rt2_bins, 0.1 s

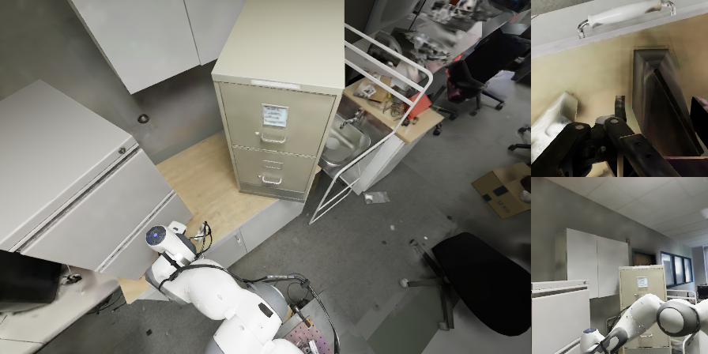R 707 195 89, 13 4 -99, 19 98 7, 53. Camera 284 -8 1178, 42 -28 -86, -55 -83 0

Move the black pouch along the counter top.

0 128 128 128 128 128 128 102
